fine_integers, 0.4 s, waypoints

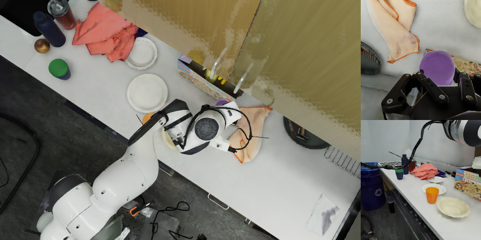R 636 -330 160, 44 -11 -89, 1 99 -12, 59. Camera 295 -286 1460, 19 7 -98, 36 -93 0
63565,-33043,16009,-275,26858,-1609,5897

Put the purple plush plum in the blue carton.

67968,-25697,21996,3763,24133,-1785,1877
